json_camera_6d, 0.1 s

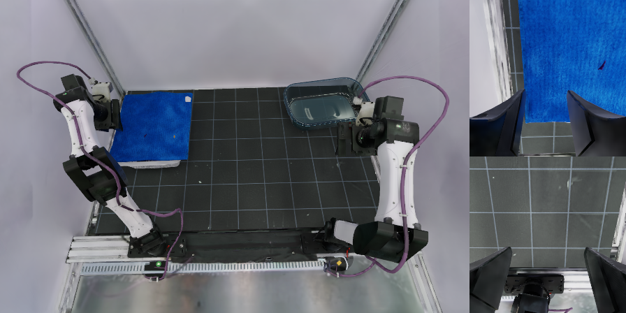R 378 -17 826, 1 0 100, 100 -3 -1, 86. L -443 -107 939, 3 1 100, 100 -5 -3, 49. Camera 954, -1 -50 -87
{"right": {"position": [0.378, -0.017, 0.826], "rotation": [-0.027, -1.000, 0.004, 1.000, -0.027, -0.005], "gripper": 0.086}, "left": {"position": [-0.443, -0.107, 0.939], "rotation": [-0.046, -0.999, 0.015, 0.999, -0.046, -0.028], "gripper": 0.049}}

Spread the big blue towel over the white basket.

{"right": {"position": [0.378, -0.017, 0.826], "rotation": [-0.028, -1.000, 0.004, 1.000, -0.028, -0.004], "gripper": 0.086}, "left": {"position": [-0.419, -0.079, 0.897], "rotation": [-0.039, -0.999, 0.000, 0.999, -0.039, -0.014], "gripper": 0.050}}
